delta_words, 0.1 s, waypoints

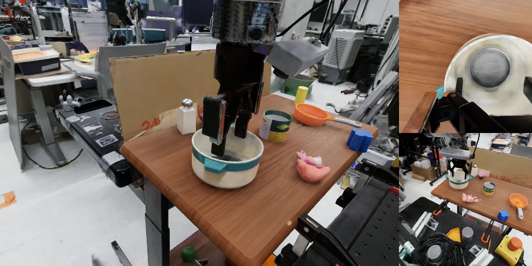R 66 207 347, 2 100 0, -59 1 -81, 76. Camera 264, 3 48 88, 100 -6 0

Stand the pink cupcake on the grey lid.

R left 13 up 34 away 93 ccw 20 tipleft 1 close 1
